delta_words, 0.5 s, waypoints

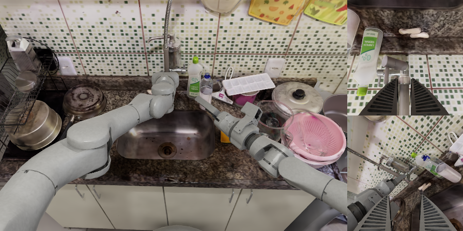R 90 769 655, -53 24 81, 53 84 10, 68. L -51 812 872, 0 48 88, -100 -1 1, 29. Camera 1030, -2 79 62, 100 3 0

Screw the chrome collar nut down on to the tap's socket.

R right 0 tipaway 0 open 2 L right 0 tipaway 0 close 1
